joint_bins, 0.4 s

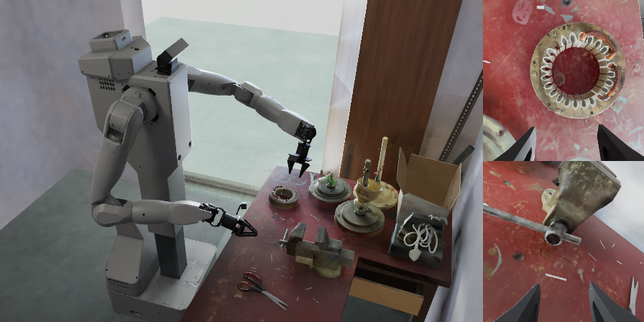R joints 17 -20 11 111 14 -23 -3, 539 -223 100, 95 3 -31, 19 -83 52, 42. L joints 57 44 -68 -77 3 12 80, 628 186 145, -15 -38 -91, -97 26 5, 51. Torso joints -240. Base. Camera 877 -1489 1365, -25 79 -56, 95 30 0

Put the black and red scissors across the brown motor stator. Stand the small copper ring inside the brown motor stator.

130 143 111 131 106 118 128 122 122 147 137 121 136 145 118 148 128 128 128 128
